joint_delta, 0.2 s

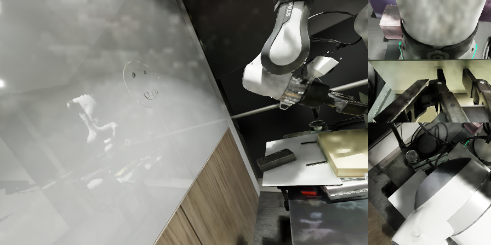R joints 6 -17 2 -169 2 102 2, 90 23 178, -76 -5 -65, -6 100 0, 30. Camera 226 604 444, 62 -76 -18, -74 -50 -44

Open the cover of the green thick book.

R503503501509505490501500
